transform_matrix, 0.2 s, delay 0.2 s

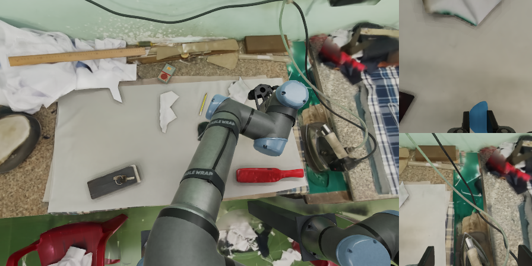R 376 -371 435, 50 -1 -87, -1 -100 1, 88. L 451 -88 78, 0 0 -100, 20 -98 0, 21. Camera 268 184 850, 21 -6 -98, -8 -100 4
right matrix: 0.866 -0.013 0.499 0.376 -0.007 -1.000 -0.014 -0.371 0.500 0.009 -0.866 0.435; gripper: 0.088
left matrix: 0.979 0.204 -0.001 0.451 0.204 -0.979 0.000 -0.088 -0.001 -0.001 -1.000 0.078; gripper: 0.021

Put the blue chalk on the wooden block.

left matrix: 0.979 0.205 0.000 0.451 0.205 -0.979 -0.001 -0.088 0.000 0.001 -1.000 0.075; gripper: 0.000
